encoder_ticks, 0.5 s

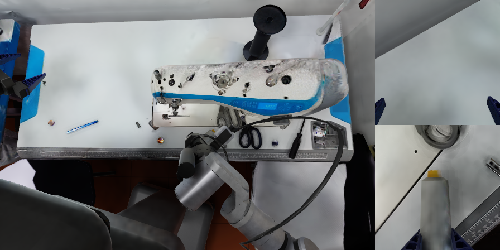R joints -15 -40 45 -135 -16 88 6, 267 -119 53, 39 10 -91, -50 -81 -31, 29. L joints 21 41 41 -118 85 64 128, 346 416 220, 77 -30 -57, -37 -93 0, 103. Camera 208 -150 843, 13 12 -98, 26 -96 -8
1878,1594,2558,513,1863,3050,2118,29,2285,2514,2514,711,3017,2774,3499,103

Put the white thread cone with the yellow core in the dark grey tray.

1991,1391,2332,505,1718,2994,2112,0,2285,2514,2514,711,3017,2774,3499,103
